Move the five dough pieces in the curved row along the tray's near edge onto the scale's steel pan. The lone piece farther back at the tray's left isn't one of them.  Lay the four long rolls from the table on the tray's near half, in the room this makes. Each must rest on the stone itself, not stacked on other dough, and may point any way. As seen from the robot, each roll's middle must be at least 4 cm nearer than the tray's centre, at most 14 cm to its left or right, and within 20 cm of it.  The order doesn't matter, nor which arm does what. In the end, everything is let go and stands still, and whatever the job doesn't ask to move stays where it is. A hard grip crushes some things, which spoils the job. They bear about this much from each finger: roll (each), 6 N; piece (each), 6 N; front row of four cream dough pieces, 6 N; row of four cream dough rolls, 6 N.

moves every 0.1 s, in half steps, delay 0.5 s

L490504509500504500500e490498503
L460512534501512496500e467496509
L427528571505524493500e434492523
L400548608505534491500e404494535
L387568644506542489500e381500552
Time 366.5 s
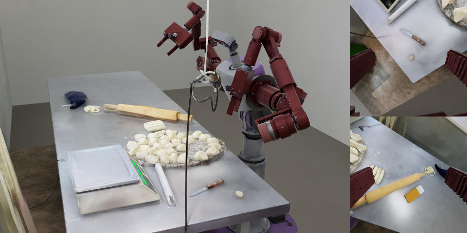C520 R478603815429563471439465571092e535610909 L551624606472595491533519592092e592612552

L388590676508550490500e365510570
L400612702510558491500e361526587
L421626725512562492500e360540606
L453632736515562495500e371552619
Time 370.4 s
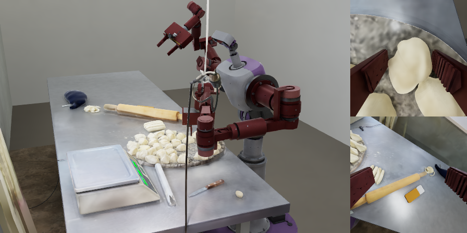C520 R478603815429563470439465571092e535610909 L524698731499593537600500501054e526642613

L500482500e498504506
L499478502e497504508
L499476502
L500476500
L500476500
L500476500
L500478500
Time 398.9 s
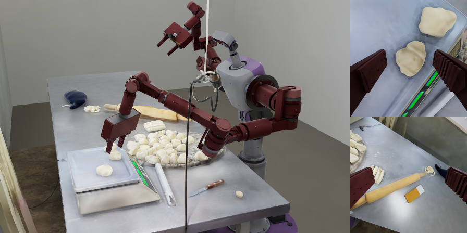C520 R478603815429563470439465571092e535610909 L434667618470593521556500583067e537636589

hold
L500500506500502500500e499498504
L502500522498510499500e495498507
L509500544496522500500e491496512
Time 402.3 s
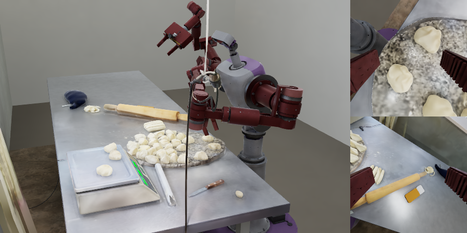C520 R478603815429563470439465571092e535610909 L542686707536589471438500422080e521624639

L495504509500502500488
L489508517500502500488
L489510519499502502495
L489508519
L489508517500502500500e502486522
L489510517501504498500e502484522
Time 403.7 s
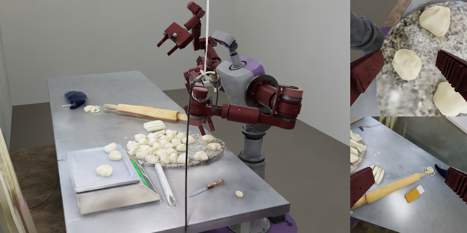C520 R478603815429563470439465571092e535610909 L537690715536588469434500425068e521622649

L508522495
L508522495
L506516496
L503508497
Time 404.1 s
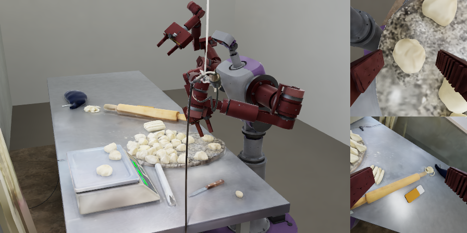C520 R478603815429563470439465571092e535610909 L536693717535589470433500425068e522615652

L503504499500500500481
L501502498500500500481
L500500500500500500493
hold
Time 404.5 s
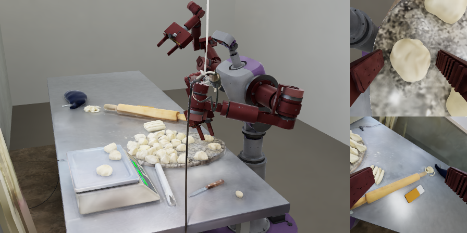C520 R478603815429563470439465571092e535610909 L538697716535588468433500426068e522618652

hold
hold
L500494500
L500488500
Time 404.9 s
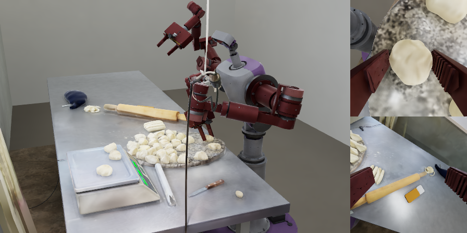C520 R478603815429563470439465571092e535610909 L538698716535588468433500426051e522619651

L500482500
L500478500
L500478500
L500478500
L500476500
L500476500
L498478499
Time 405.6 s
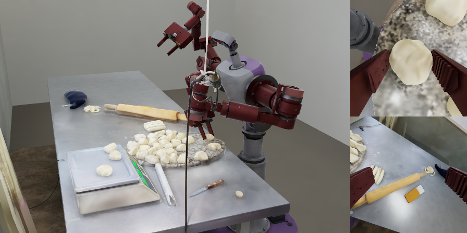C520 R478603815429563470439465571092e535610909 L538696716535588468433500426050e522618651

L498478499
L500486500
L499496502
hold
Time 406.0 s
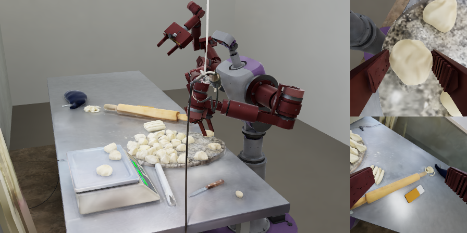C520 R478603815429563470439465571092e535610909 L538691716535588468433500426050e522616651

hold
hold
hold
L491496501502496501500e500500496
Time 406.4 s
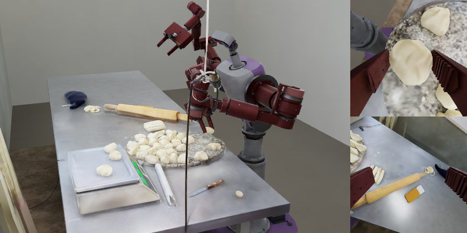C520 R478603815429563470439465571092e535610909 L538687716535588468433500426050e522614651

L466488506504484506500e497504484
L431474513510466514500e497506469
L398460511515448518500e497508452
L365446497516434519500e498512437
L338436476518420520500e499516427
L320430446519406518500e503520418
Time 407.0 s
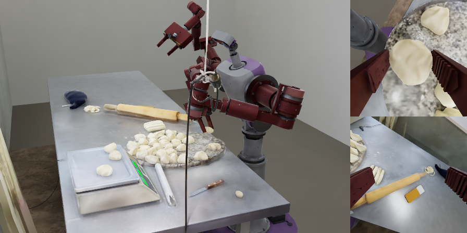C520 R478603815429563470439465571092e535610909 L536686717535589470435500424050e522614649

L308428408519398513500e507524411
L307434369518392509500e512528409
L320444329518388502500e518530404
L339460295521386495500e525532405
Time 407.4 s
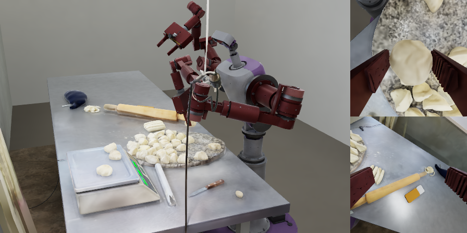C520 R478603815429563470439465571092e535610909 L511676717529595494473502404050e522616639

L363480270521388491500e530534409
L396500257518392485500e532534414
L429516258518400481500e535530423
L459526276518410481500e534528432
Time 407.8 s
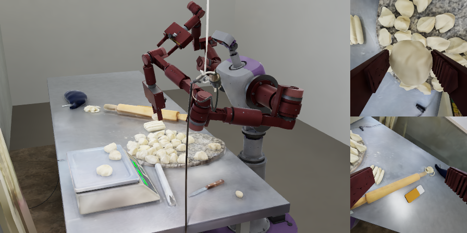C520 R478603815429563470439465571092e535610909 L470661695512596525549516414050e524621620

L484536302515422482500e533528440
L498536337513438483500e528522453
L505530382511456487500e520512469
L506518432507474492500e513508481
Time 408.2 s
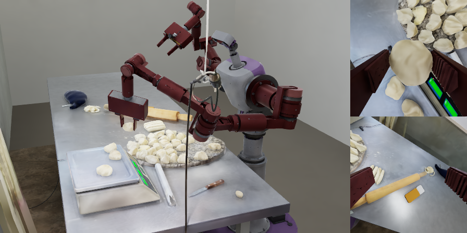C520 R478603815429563470439465571092e535610909 L444658646492591540597517483050e530628601

L503508475501492496500e505504493
hold
hold
hold
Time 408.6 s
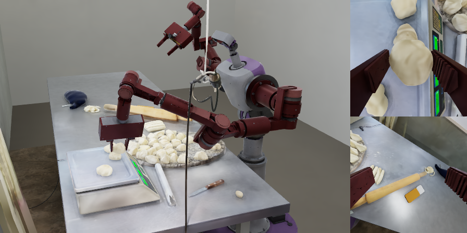C520 R478603815429563470439465571092e535610909 L440664607481589542593503536050e536632590

hold
L502510501
L500522500
L500526500
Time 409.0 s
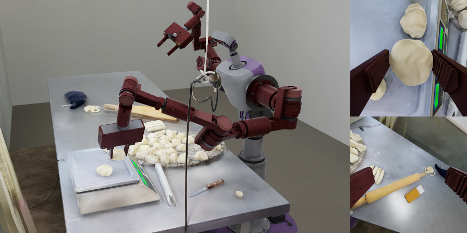C520 R478603815429563470439465571092e535610909 L440666601480588542590499543050e537633588

L500526500
L500526500
L501526498
L501516498
L500508500
L500508500
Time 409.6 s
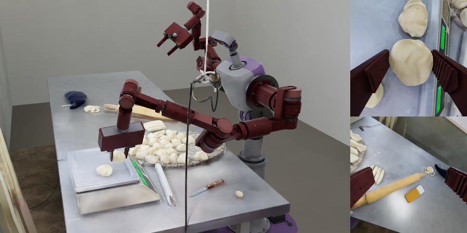C520 R478603815429563470439465571092e535610909 L440670602480588542590500543050e538636588

L500506500500500500511
L500504500500500500511
hold
hold
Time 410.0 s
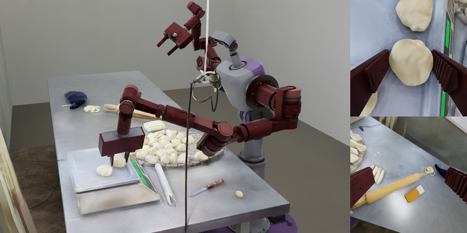C520 R478603815429563470439465571092e535610909 L440674602480588542590499543050e538639587

hold
hold
L500492500
L500486500
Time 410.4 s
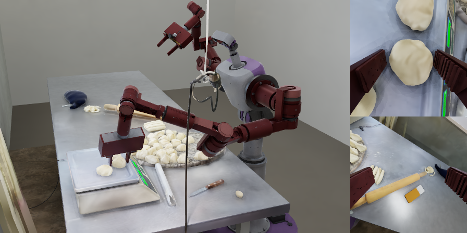C520 R478603815429563470439465571092e535610909 L440675602480588542590500543061e538639587

L502482501
L500478500
L500478500
L499476502
L499476502
L500478500
L500478500500500500519
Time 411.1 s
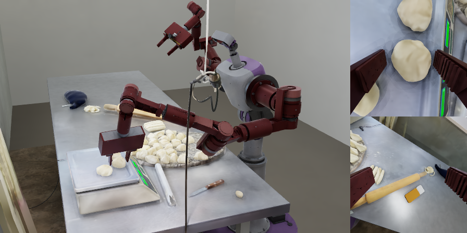C520 R478603815429563470439465571092e535610909 L440673601480588542590500543061e538638587

L499476502500500500519
L499486502
hold
hold
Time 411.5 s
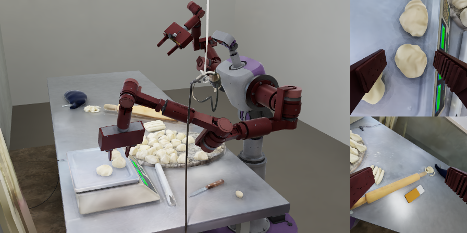C520 R478603815429563470439465571092e535610909 L440668601480588542590500543061e537634588

hold
L499496504499502502500e501502498
L496488522498506506500e501500498
L493476547497514509500e501498498
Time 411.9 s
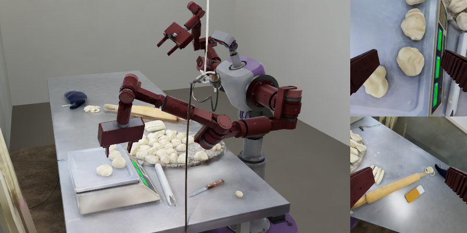C520 R478603815429563470439465571092e535610909 L440664601480588542590500543080e537632588

L494466568493522514500e499492502
L498460591490530515500e499490502
L510460612489536517500e499488504
L524466632489540517500e500490500
L542478646488546515500e499488502
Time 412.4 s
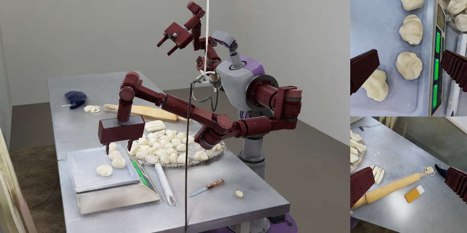C520 R478603815429563470439465571092e535610909 L440662605479588542592503540080e537632588

L565492654489552513500e499488504
L588508660490554511500e499488502
L611526656489556507500e499486502
L635542644489558502500e499484504
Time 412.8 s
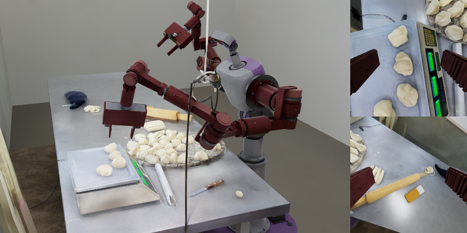C520 R478603815429563470439465571092e535610909 L441654627479589541597516516080e537630589

L655558630488558498500e498486506
L666568604488554491500e498488506
L677572580489552490500e498488506
L679572558490550488500e499488504
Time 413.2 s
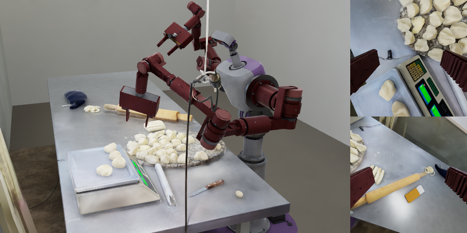C520 R478603815429563470439465571092e535610909 L457654661487590541594525476080e536627589

L672568536488544485500e498488506
L658560516491538484500e499490504
L640550501493532485500e499494502
L614538493492524486500e499494502
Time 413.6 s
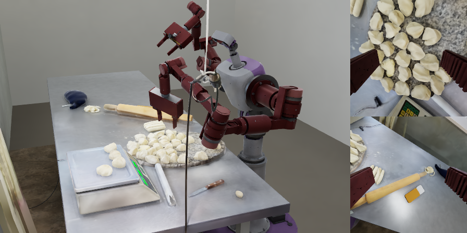C520 R478603815429563470439465571092e535610909 L492667687506594534576518437080e536624590

L582524492495518490500e499496504
L547514494498510495500e500498500
L518506498e500498500
hold
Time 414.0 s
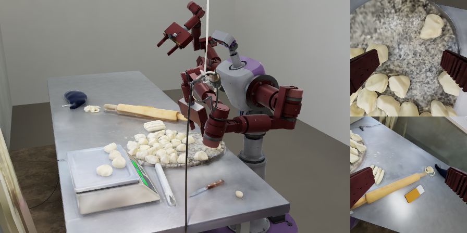C520 R478603815429563470439465571092e535610909 L528681693526594522553505415080e536622591

hold
hold
hold
L500510500500508500478
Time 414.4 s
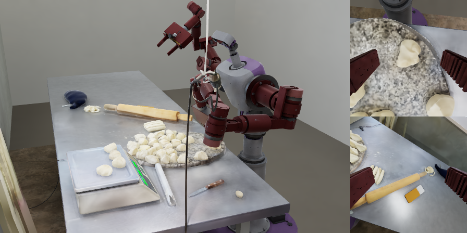C520 R478603815429563470439465571092e535610909 L543686691534593516543500410080e536622591

L499518502500516500478
L500522504500518500493
L501522503500518500500
L504522501500518500500
L506522502500518500500
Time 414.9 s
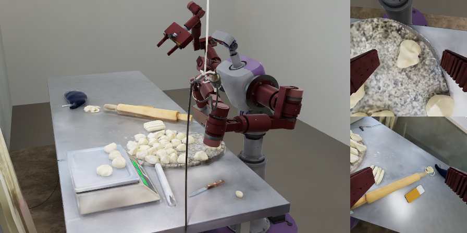C520 R478603815429563470439465571092e535610909 L543686691534593516542500409073e535622592

L508522503500510500500e491526514
L509522503e495528507
L509522503
L509522503
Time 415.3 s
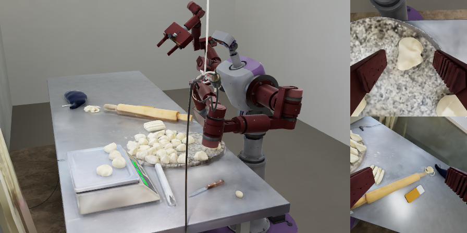C520 R478603815429563470439465571092e535610909 L543691692535593511530500405059e533624595

L506516500
L504510500
L502504501500500500480
L500500500500500500480e499510504
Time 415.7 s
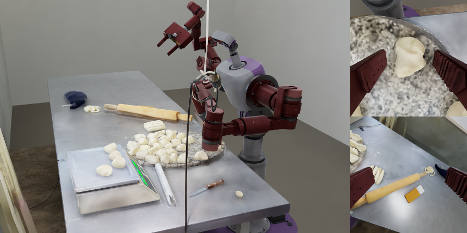C520 R478603815429563470439465571092e535610909 L544695692536593509524500403059e532628597

L500500500500500500494e499510504
hold
hold
hold
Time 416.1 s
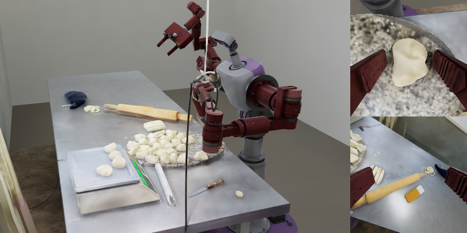C520 R478603815429563470439465571092e535610909 L545698692536593509524500403053e532630597

L500494500
L500488500
L499482502
L500478500
L500476500
L500476500
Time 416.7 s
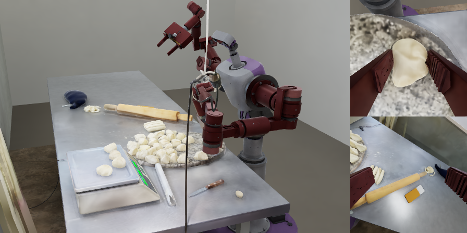C520 R478603815429563470439465571092e535610909 L545698693536593509524500403042e532631597

L500476500e498502506
L498478499e498504506
L500478500
L500476500
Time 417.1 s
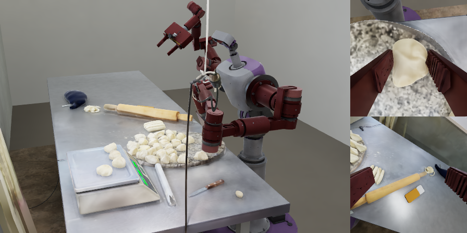C520 R478603815429563470439465571092e535610909 L546694693536593509524500403042e532630597

L499476502
L500476500
L498486499
hold
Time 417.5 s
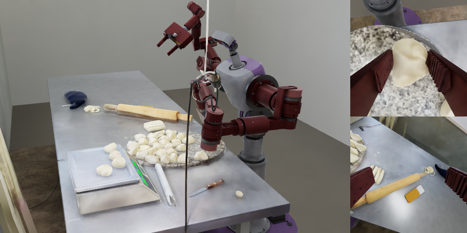C520 R478603815429563470439465571092e535610909 L545689693536593509524500403042e532628597

hold
hold
L489498500499496502500e500502500
L456490503500484504500e502506494
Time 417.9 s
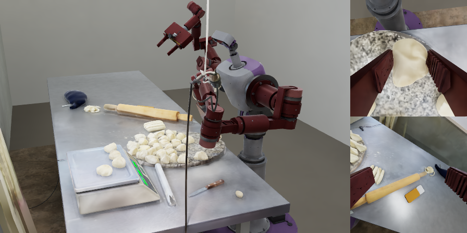C520 R478603815429563470439465571092e535610909 L546685693536593509524500403042e532626597

L412480506503466510500e507510488
L373468498505448515500e512514479
L339458481505432517500e517518472
L313448457506420517500e517520470
L299444421507410515500e521524465
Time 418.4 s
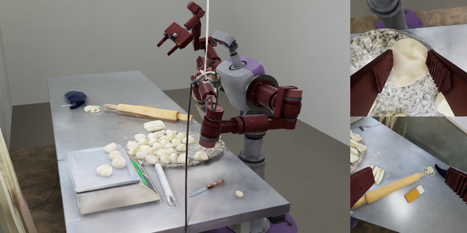C520 R478603815429563470439465571092e535610909 L543684693535593510527500404042e532626597

L296444382509400510500e524526464
L306448345511394506500e527528463
L328456313512394502500e528528464
L357470287513394499500e530528464
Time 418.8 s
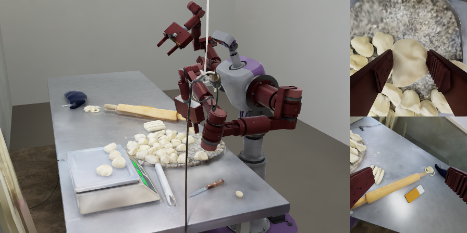C520 R478603815429563470439465571092e535610909 L513676691516596525565508425042e534629593

L389488271513396494500e530526466
L422502268514402490500e529526468
L453514282514412490500e527524472
L479524309512424490500e525520477
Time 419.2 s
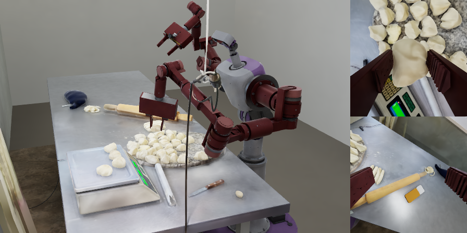C520 R478603815429563470439465571092e535610909 L470664663486594532598517492042e540634585

L496528343510438491500e520516482
L504524384507454492500e516512487
L505516434504474495500e509506493
L503506475501492498500e503502497
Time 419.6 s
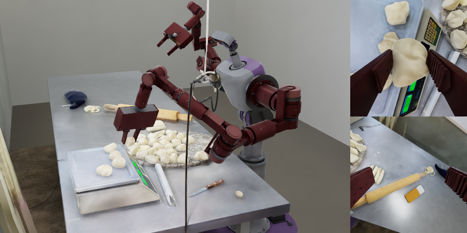C520 R478603815429563470439465571092e535610909 L448661615468592524576510564042e545639579

L501500496
hold
hold
hold
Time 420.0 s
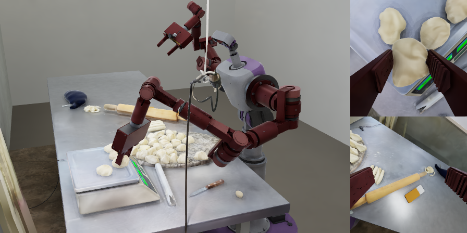C520 R478603815429563470439465571092e535610909 L446666585465592516543501590042e549643575

L500512500
L500522500
L501526498
L500526500
L502526501
L502526501
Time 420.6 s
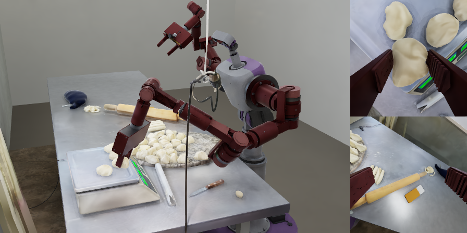C520 R478603815429563470439465571092e535610909 L447666584466593516541500591042e550643575

L501516498
L501508498
L500508500
L500506500500500500511
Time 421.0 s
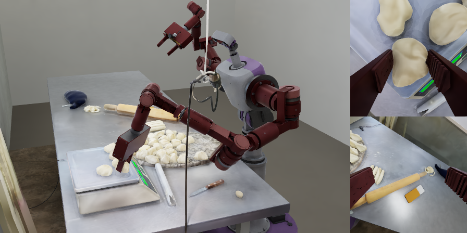C520 R478603815429563470439465571092e535610909 L447672584466593516541500591042e551646574

L500502500500500500511
hold
hold
hold
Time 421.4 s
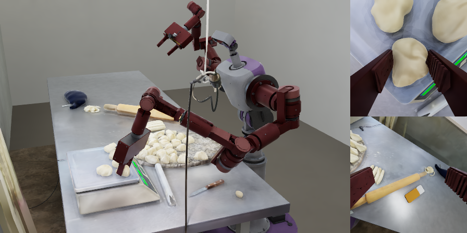C520 R478603815429563470439465571092e535610909 L447675584466593516541500591042e552648574

hold
L500494500
L500486500
L500480500
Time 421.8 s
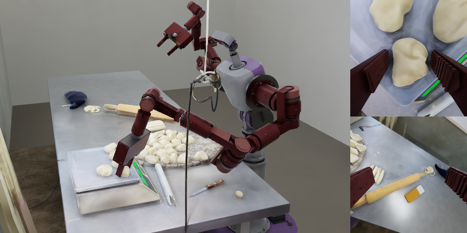C520 R478603815429563470439465571092e535610909 L447675584466593516541500591052e552648574

L500478500
L500476500
L499478502
L499478502
L500476500
L498476499500500500527
L498478499500500500527
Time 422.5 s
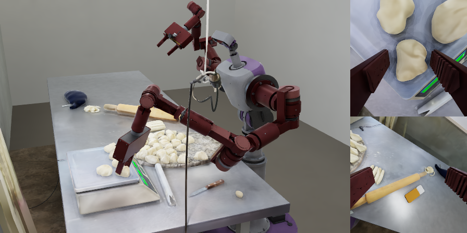C520 R478603815429563470439465571092e535610909 L447672583466593515541500591052e551646574

L500488500500500500507
L499496502
hold
hold
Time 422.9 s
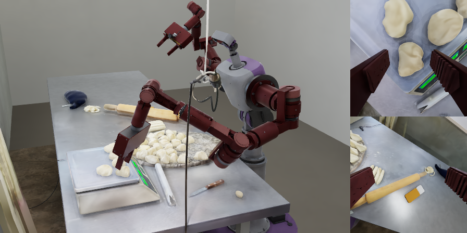C520 R478603815429563470439465571092e535610909 L447667583466593515541500591062e550643574

hold
hold
L523450496e502482494
L569362487e508446484
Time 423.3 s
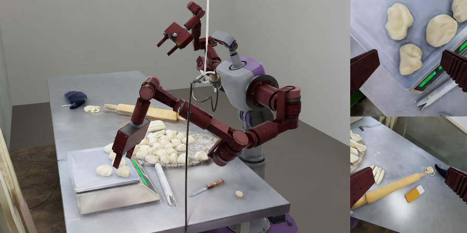C520 R478603815429563470439465571092e535610909 L447665583466593515541500591080e550641574

L580346485e511438483
L540422491e505468491
L505484498
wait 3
R499502497e501494498
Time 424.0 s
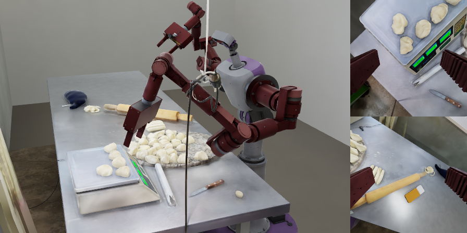C520 R478603815429563470439465571092e535610909 L458642581466593515542500591080e551633572

R493504491500502494500e504480495
R483508483501504485500e504456489
R476516474501508481500e502438484
R469524463500510477500e499422474
R460534451503510474500e490406462
R453544442505512470500e476396449
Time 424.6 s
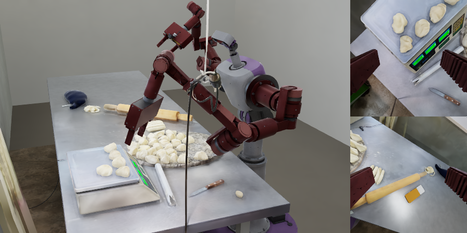C520 R477603815429564471439465571092e535609908 L459641581466593515542500591080e551632572

R450558434504514465500e461390432
R446572427504514465500e445396418
R444590420508514467500e427402403
R447606412508516467500e409414388
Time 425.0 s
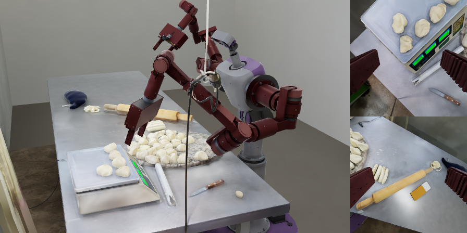C520 R472606808438574475439474575092e535595903 L459641581466593515542500591080e551632572

R456624411510514467500e398434377
R465634410509512469500e392454371
R476642410509512469500e392476366
R489646415509512471500e393498369
